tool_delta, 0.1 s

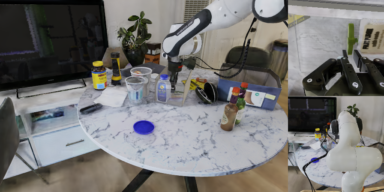R 166 433 913, 1 100 -1, -31 0 -95, 21. Camera 460, 0 46 89, 100 -1 0

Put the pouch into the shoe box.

R498497502500499500501
